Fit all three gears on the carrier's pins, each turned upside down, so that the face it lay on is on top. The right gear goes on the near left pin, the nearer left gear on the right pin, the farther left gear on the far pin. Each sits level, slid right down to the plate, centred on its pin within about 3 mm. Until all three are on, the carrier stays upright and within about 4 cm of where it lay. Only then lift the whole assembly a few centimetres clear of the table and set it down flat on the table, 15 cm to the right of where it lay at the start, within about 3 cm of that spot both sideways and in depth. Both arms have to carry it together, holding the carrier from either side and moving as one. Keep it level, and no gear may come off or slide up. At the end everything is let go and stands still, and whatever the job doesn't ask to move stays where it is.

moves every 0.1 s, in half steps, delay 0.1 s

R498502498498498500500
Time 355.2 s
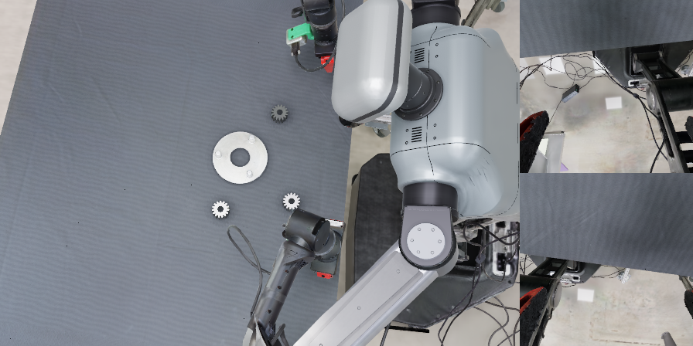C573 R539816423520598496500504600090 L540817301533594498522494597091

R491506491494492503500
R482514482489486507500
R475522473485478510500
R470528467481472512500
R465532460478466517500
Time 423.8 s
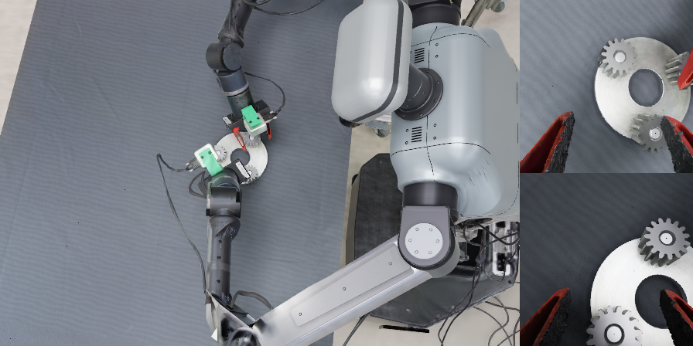C573 R495840373532574441411501454057 L475833353488584552585481549057

L498532536498504520500
L498526532500504518500
L500520530502504516500
L499514524502502514500
L500510518501500508500
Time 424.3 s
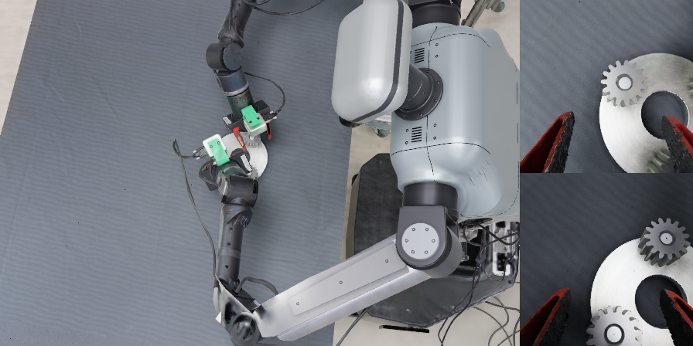C573 R495840373532574441411501454057 L472839360474581552589498546057

L503508512500500504500
L501504508
hold
hold
hold
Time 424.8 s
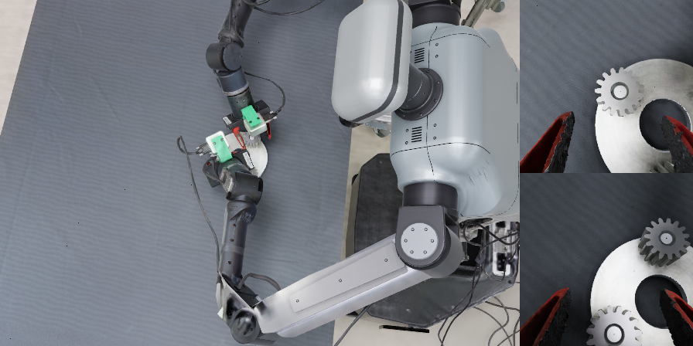C573 R495840373532574441411501454057 L473841362472580553589501546057

hold
R500506500 L502508500
R500512500 L504516500
R500518500 L508520499
R502518500 L508516499
R502518500 L504516502
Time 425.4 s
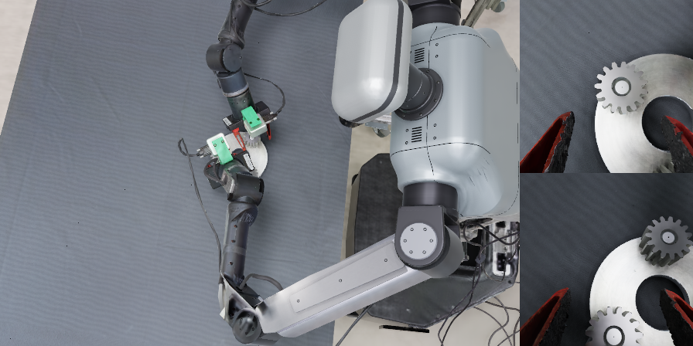C573 R495841373532574441412501453057 L473843362472581552588501547057

R500518500 L502516502
R500520500 L502518500
R500520500 L502516502
R500518500 L502514502
R500516500 L502512502
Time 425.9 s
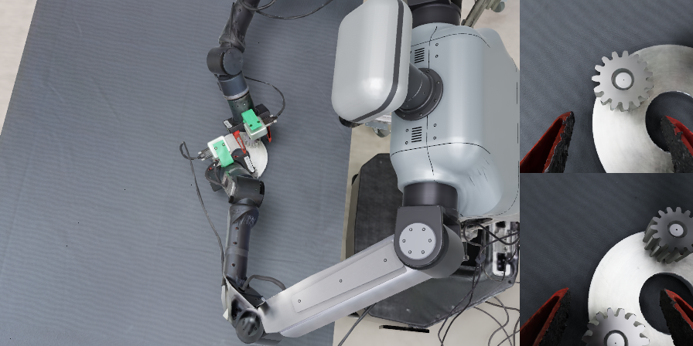C573 R495845373532574441412501453057 L473847361472581552588501547057

R500514502 L502510502
R500514502 L500510502
R500512502 L500508504
R500512500 L502508504
R500512500 L502506502
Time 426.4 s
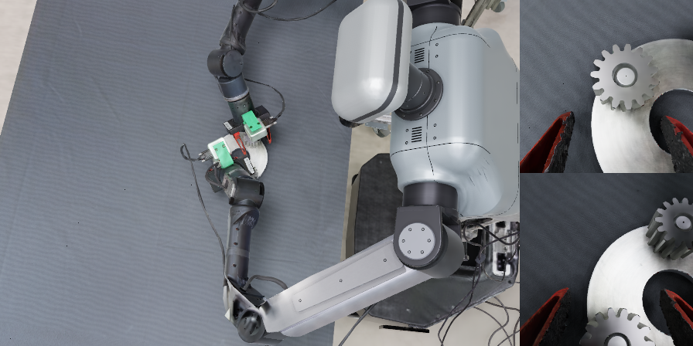C573 R495847373532574441412501453057 L473850362472581552588501547057

R500510500 L500506502
R500510500 L500506502
R498508502 L500506502
R498508502 L502506502
R500508502 L500504502
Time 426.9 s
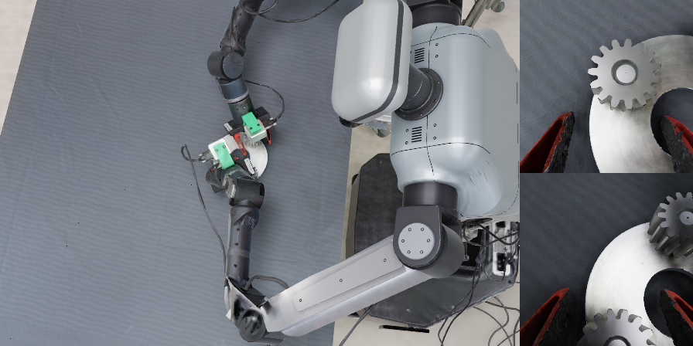C573 R495849373532574441412501453057 L473851362472581552588501547057

R500510500 L500504502
R500510500 L500504502
R500508500 L502506502
R500508502 L502504502
R500510502 L502504502
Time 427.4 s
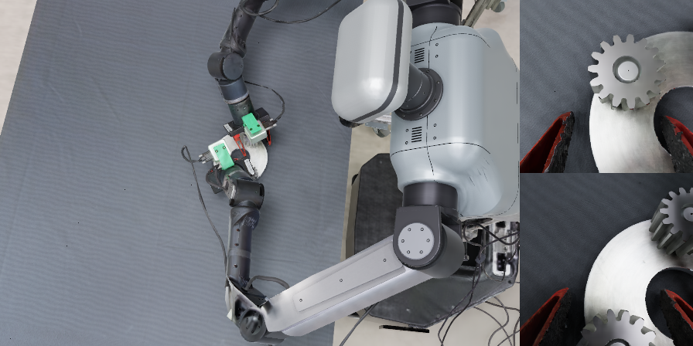C573 R495850373532574441412501453057 L473852362472581552588501547057

R500510502 L502506502
R500508502 L502508500
R498506502 L502506500
R498504502 L502506498
L502506498
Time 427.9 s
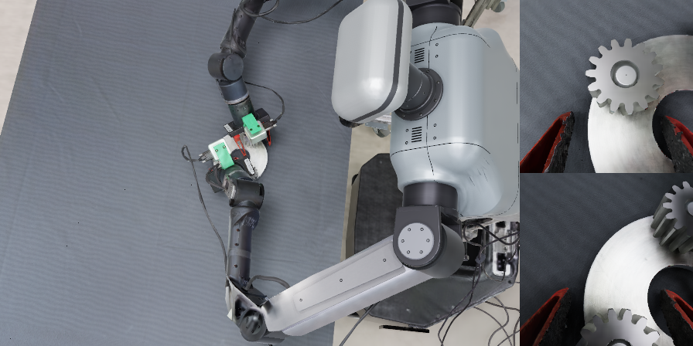C573 R495851373532574441412501453057 L473852362471580553589501547057

L502506498
L502506498
L502506498
L502506498
L502504498
L504506496
R500500500500500500470 L504504496498498498470
R500500500500500500470 L502504496498498498470
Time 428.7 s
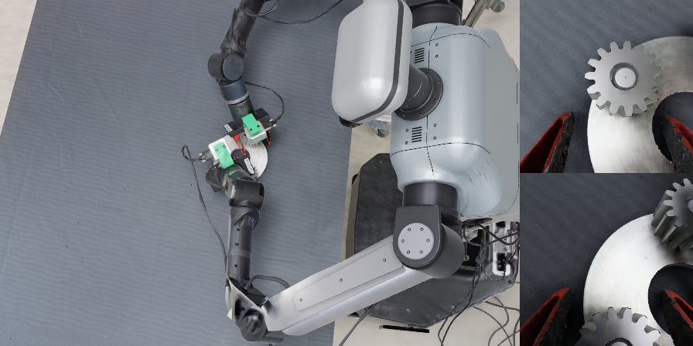C573 R495852373532574441412501453051 L473852363472580553589501546051

R500500500500500500483 L500504496498498500482
R500500500500500500485 L502504496500498498484
R500500500500500500485 L502504496500500498484
R500500500500500500485 L502504496498500498484
L502504496
L502504496
L501504494
L499504494
L502504496
L502504496
L502504496
L502504496
R500494500 L502498496
R500488500 L501492494
R500476500 L502478496
R500464500 L499466494
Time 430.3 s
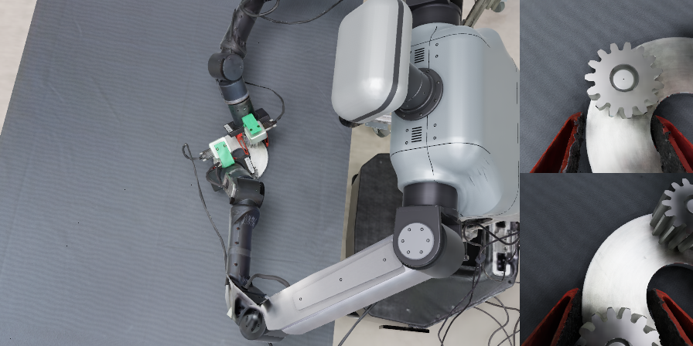C573 R496851373532574441412502453044 L474852363472580552589501546044

R495452511 L495454505
R488444522 L488446518
R488446538 L488446534503500506490
R490448550 L491450545
R491460547 L493462543
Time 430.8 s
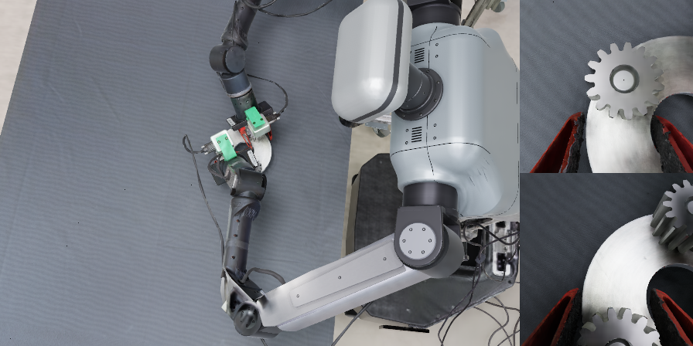C573 R498845376534574442412502452044 L476846366474582551588499547044

R491472541 L493470539
R490478537 L494478535
R493478539 L494480535
R491480527 L493480523
R491482527 L493482523
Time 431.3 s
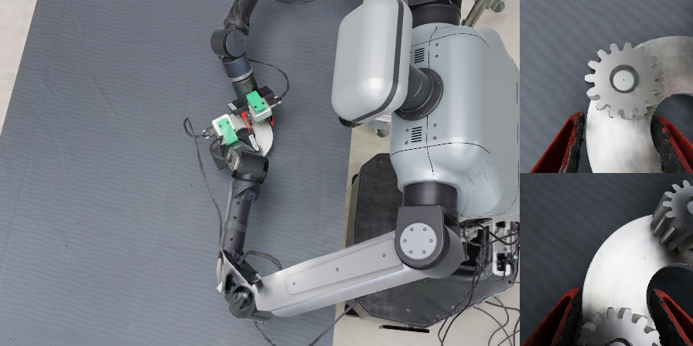C573 R498842384534574442412502452044 L476843374474581552588499547044

R492482531 L493484527
R493482539 L494484535
R493482539 L496482537
R493484539 L496484535
R491484529 L495484525
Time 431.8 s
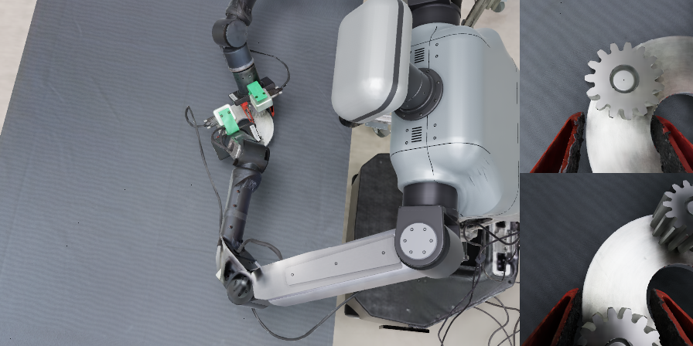C573 R499842390534574442412502452044 L477843380473581552588499547044

R491484529 L493484527
R492486533 L493486529
R493486539 L496488535
R493488539 L496488537
R494488537 L498488532
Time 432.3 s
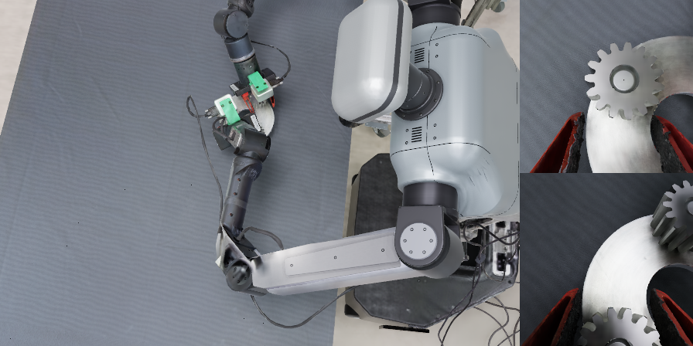C573 R499842397533574442412502452044 L477843386473581552588500547044

R494492535 L500492532
R496496535 L498498530
R496498535 L500498532
R496498533 L500498530
R495492523 L498494520
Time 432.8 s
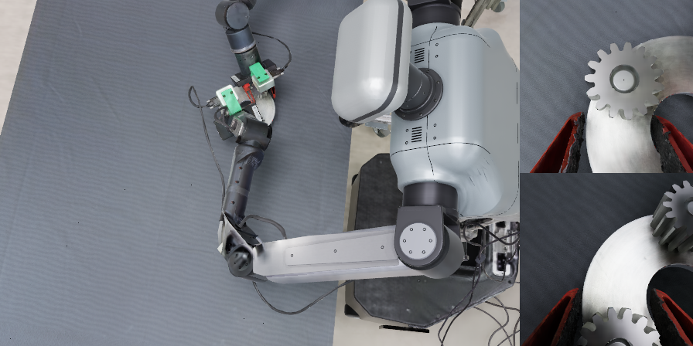C573 R500844403533574442412502452044 L478845393473581551588500547044

R494494519 L498496518
R494498519 L494500517
R494500521 L496502519
R494500521 L498502518
R494498519 L498500516
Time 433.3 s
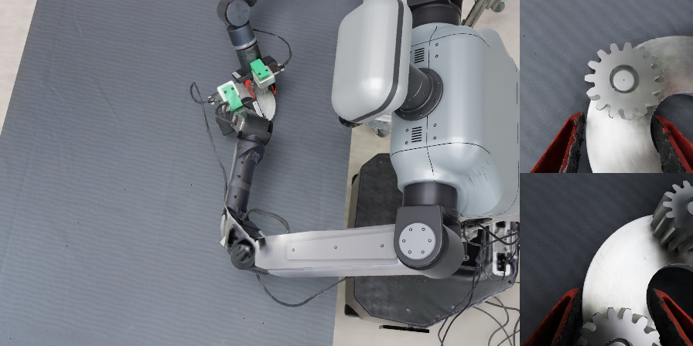C573 R500847407533574442413502452044 L478848397473581551588500547044

R493494513 L497494512
R493494511 L495494509
R493496511 L493498509
R491498511 L493498509
R491496509 L495498507
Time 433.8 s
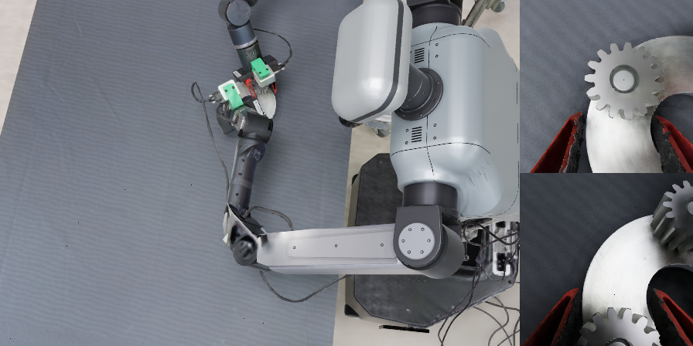C573 R500849409533574442412502452044 L478850398473581551588499547044

R491494507 L493496505
R491494507 L493496505
R491494507 L493496505
R491494505 L493494505
R491492505 L492494503
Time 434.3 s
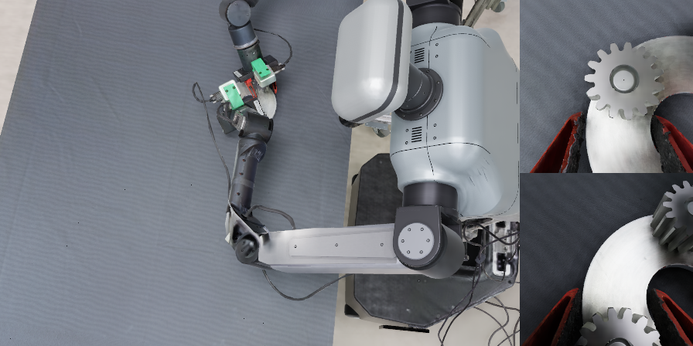C573 R501851409534574442413502452044 L479852399473581552588499547044

R491494505 L492494503
R490496503 L492494503
R492496503 L492494503
R492498503 L492496503
R492498503 L494498503
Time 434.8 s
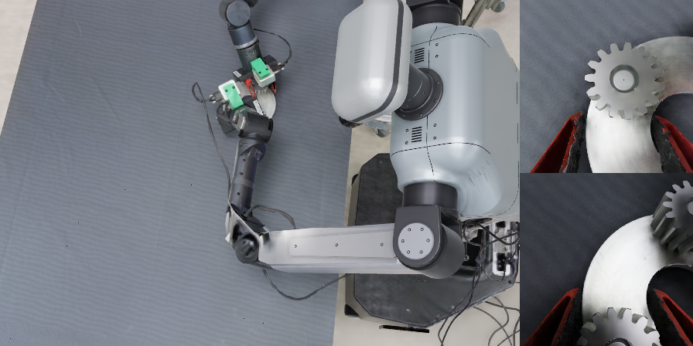C573 R500851410533574442412501452044 L478852399473581552588500547044

R495500505 L494500501
R495502505 L494502501
R495502505 L496504500
R496504504 L498506498
R496506504 L498506498
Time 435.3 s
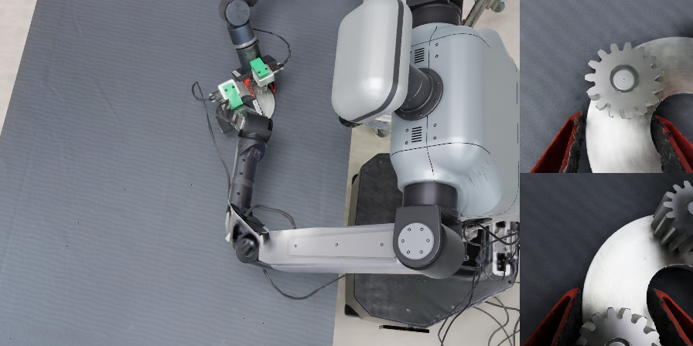C573 R499852410533574441412501452044 L478852400472581552589501546044

R496504504 L498506498
R496502502 L498506498
R496502502 L498506498
R496502502 L498506498
R496502502 L498506498
R496502502 L500506498
R496502502 L500506498
R496502502 L500506498
R496502502 L500506498
R496502502502502500516 L500506498500500500515
R496502502502502500516 L500506498500500500515
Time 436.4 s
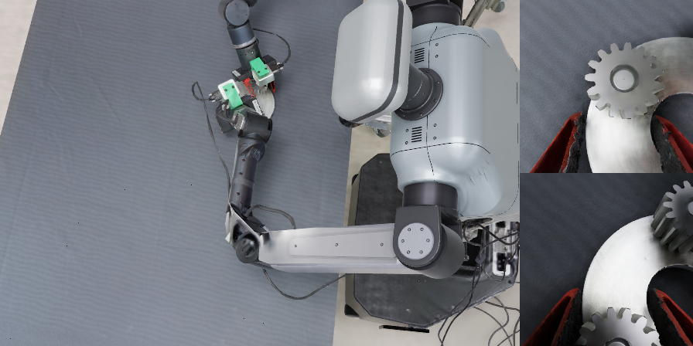C573 R499852410533574441412501453045 L477852400472580553589501546045

R500498500498498502511 L500504498500498498511
R506496499 L504502496
R506474499 L506480497
R504452500 L506458497
R496434504 L498436496
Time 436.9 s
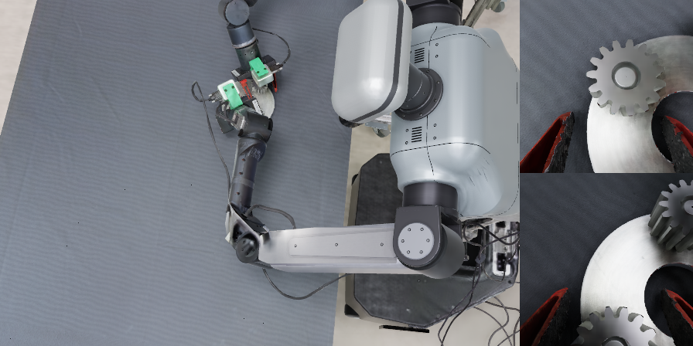C573 R499850410533574441412502453058 L478852399472581551588500547057

R491428511 L490420497
R483426528 L498418480
R477428541 L508418465
R476442539 L504436465
R481456528 L497452472
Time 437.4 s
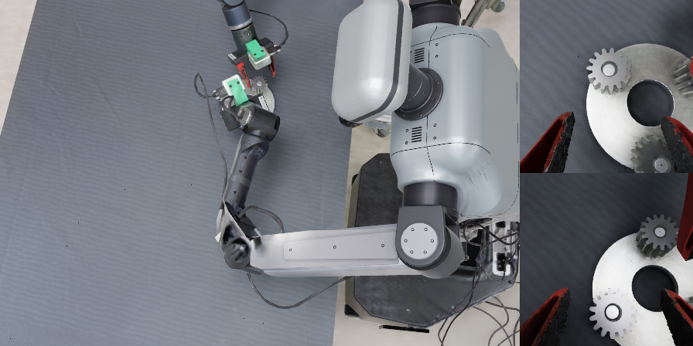C573 R497835414533574441412502452058 L482837395473582551588500547057

R490476515 L494470487
R495488507 L496482496
R498494502 L496488500
R500494502 L496488502
R500496502 L496488502
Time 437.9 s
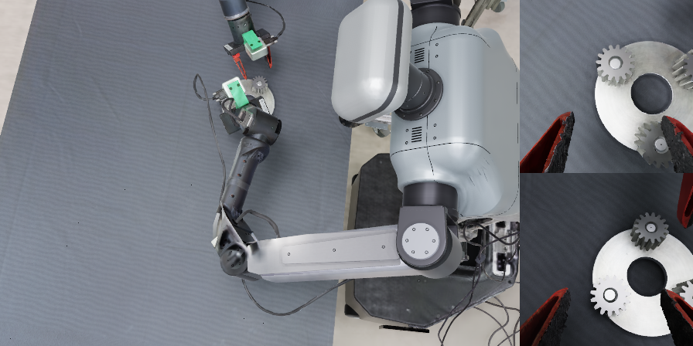C573 R495831417532574441412501453058 L482834392472581551588501547057

L496488502
L498492502
L500496500
L500498500
hold
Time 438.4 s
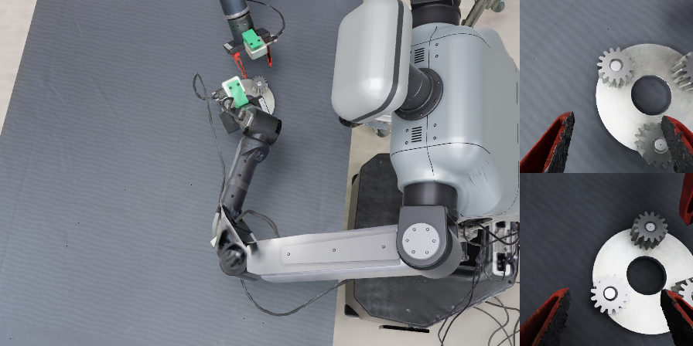C573 R495831417532574441412501453058 L481833392472581552588501547057

hold
hold
hold
hold
hold
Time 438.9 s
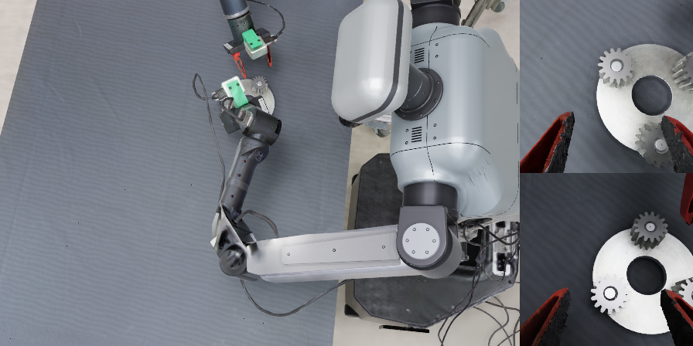C573 R495831417532574441412501453058 L481833392472581552588501547057

hold
hold
hold
hold
hold
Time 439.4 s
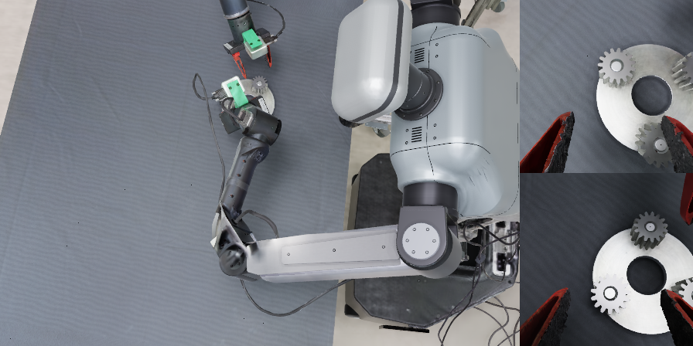C573 R495831417532574441412501453058 L481833392472581552588501547057

done
